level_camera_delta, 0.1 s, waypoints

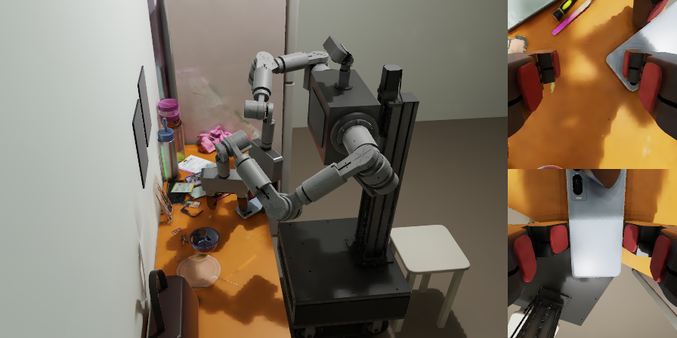R 26 1260 1567, -8 100 -1, -54 -4 84, 58. L -109 1237 1536, 1 89 46, 99 5 -10, 106. Camera 1273, 0 56 83, 100 0 0

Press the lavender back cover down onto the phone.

R499498500500500500501 L500501499500500500499
